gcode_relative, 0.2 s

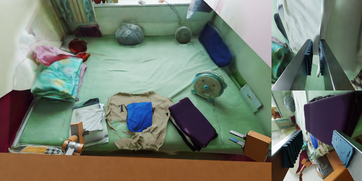R 340 -580 213, 66 57 -49, -45 -22 -87, 46. L 380 389 103, 55 11 -83, -81 -16 -56, 9. Base. Camera 61 0 1015, 61 2 -79, 3 -100 -1

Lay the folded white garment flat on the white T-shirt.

T1 G91 G1 X0.0 Y0.0 Z0.0 A0.0 B0.0 C0.0 S46.1
T2 G91 G1 X-4.7 Y0.2 Z-6.2 A0.1 B0.3 C0.0 S0.0
